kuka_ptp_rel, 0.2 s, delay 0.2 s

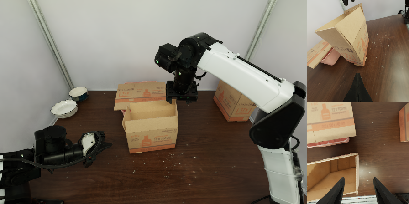R joints 50 123 139 -95 16 49, 314 -104 236, 34 -3 -94, -3 -100 2, 61. L joints -48 48 12 14 8 24, 182 162 122, 51 -77 -38, -86 -41 -31, 0. Camera -113 -14 582, 77 2 -64, 2 -100 0

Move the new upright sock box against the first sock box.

R: PTP_REL {A1 -1.14, A2 -0.04, A3 -6.54, A4 3.85, A5 -3.01, A6 -0.83}
R: GRIP(21.5)
